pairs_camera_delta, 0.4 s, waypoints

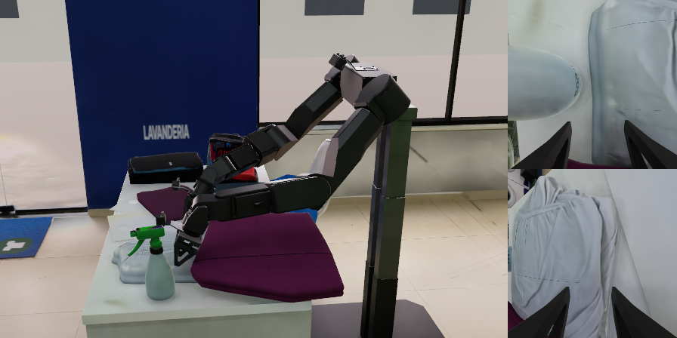R -225 171 1834, -47 85 -23, -2 25 97, 42. L -213 252 1566, -42 86 29, -4 -34 94, 53. Camera 853, 0 -94 -34

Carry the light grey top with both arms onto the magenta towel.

R: position x=+13 y=+15 z=+0 rotation rx=-0.2 ry=-0.1 rz=-0.7 grip=+1 | L: position x=+5 y=+7 z=+3 rotation rx=+0.0 ry=-0.5 rz=-0.2 grip=+1
